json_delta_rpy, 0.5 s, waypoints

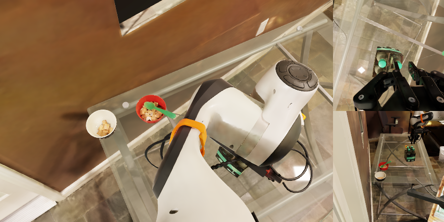R 517 -289 272, 1 4 -100, 62 79 4, 27. Camera 266 -104 958, 45 1 -89, 2 -100 -1

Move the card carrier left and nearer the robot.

{"arm": {"position": {"x": 56.2, "y": -97.2, "z": -31.7}, "rotation": {"roll": -2.2, "pitch": 0.2, "yaw": -10.6}, "grip": 0.24}}
